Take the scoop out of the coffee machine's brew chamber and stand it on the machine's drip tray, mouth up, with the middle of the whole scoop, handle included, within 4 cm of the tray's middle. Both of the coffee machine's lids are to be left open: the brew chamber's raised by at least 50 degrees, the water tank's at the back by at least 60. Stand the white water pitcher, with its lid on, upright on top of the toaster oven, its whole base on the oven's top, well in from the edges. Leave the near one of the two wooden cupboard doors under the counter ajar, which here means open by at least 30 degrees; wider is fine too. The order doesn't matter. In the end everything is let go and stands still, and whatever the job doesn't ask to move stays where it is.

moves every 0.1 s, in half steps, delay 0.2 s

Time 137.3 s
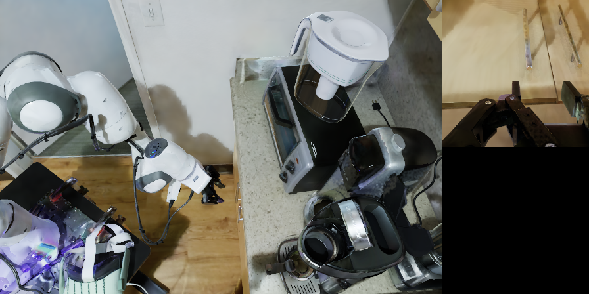C558 R500755363554584496506501600051e404618361

R504514502
R502508502
R500504502
hold
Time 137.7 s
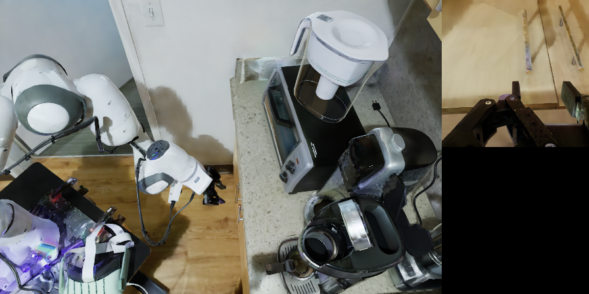C558 R500757363554584496506501600051e405619361

hold
hold
hold
hold
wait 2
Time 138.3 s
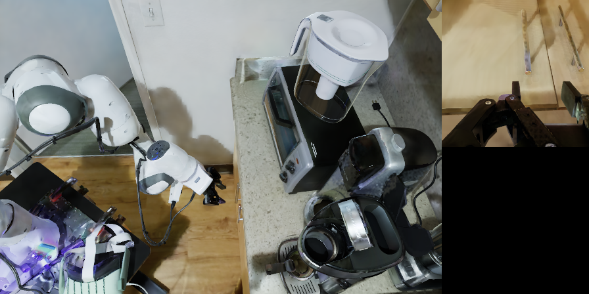C558 R500757363555584496506501600051e405620361

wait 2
R516524498
R535548495500502500500
R537548493
R536544497500502498493
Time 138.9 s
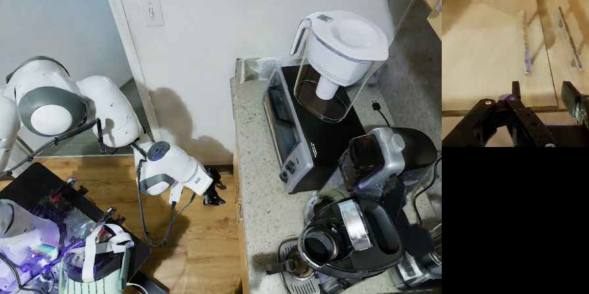C558 R504763362554584496507501600051e408624361

R534544499500502500493
R532542497500502500495
R530540497
R524530500
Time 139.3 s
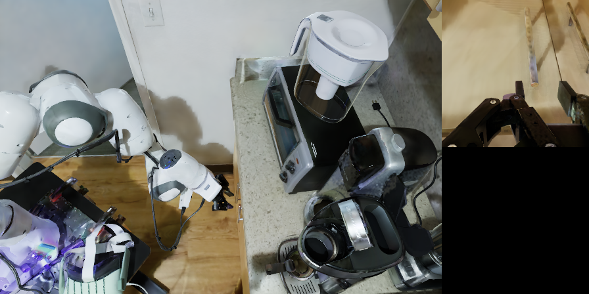C558 R510772361555584495508500600043e414634361

R522528500
R518526500
R516520502
R514520501
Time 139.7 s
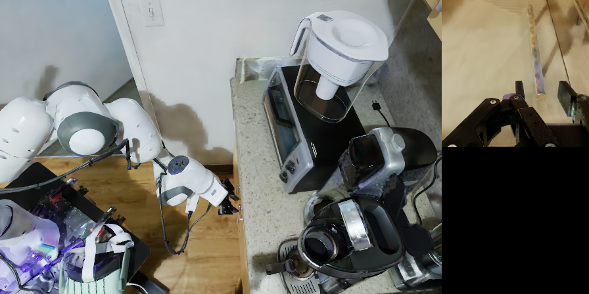C558 R514777361555583495508500600043e417640361

R510512501
R506510501
R508510501
R510514501
